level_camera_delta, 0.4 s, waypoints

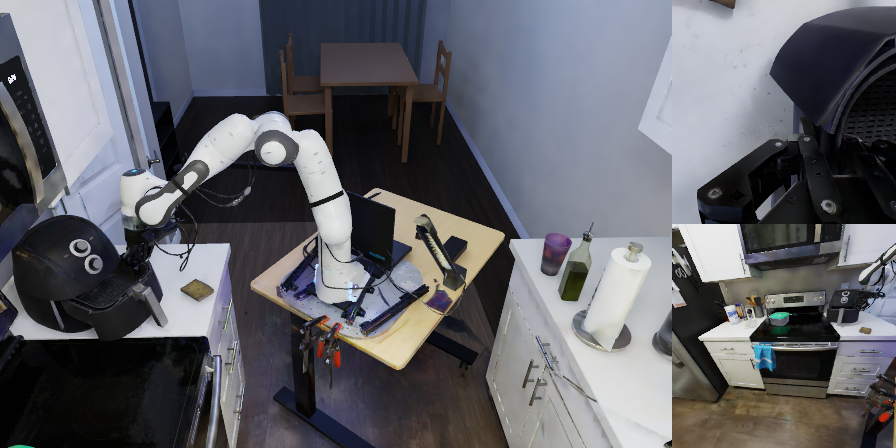R -645 1047 1282, -11 98 -14, -38 -18 -91, 15. Camera 1160, 0 56 83, 100 0 0

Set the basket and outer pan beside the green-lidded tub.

R497502501500500500485
